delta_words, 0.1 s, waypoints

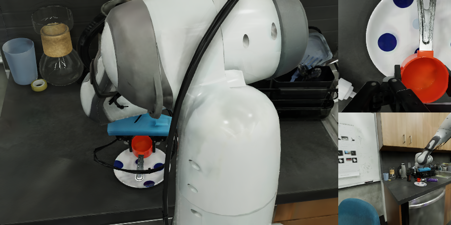R -63 788 787, 1 100 5, -100 1 4, 53. Camera 831, 0 65 76, 100 0 0

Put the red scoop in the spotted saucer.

R right 1 down 9 near 1 tipaway 0 close 40
